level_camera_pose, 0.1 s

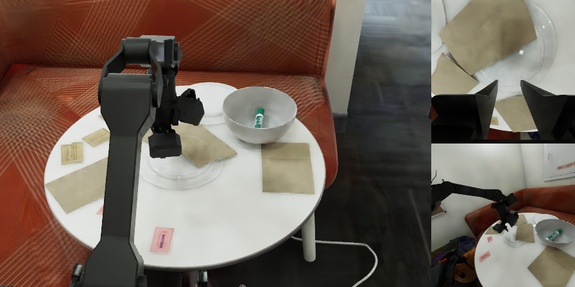R -115 739 934, -5 99 10, 16 11 -98, 40. Camera 790, 0 62 79, 100 0 0
R471685483495599510516511402040

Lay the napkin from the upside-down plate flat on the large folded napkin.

R479685485492599512530513406040
